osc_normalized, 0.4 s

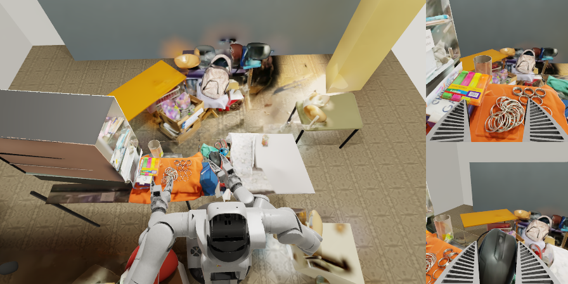R 422 22 247, 85 41 -32, 44 -90 2, 63. L 331 328 177, 88 9 -47, 10 -100 0, 97. Camera -189 46 1441, 52 -1 -86, -3 -100 -1

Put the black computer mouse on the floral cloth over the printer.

[0.176, -0.707, 0.041, 0.006, 0.025, -0.209, 0.16, 0.000, 0.000, 0.000, 0.000, 0.000, 0.000, -0.62]
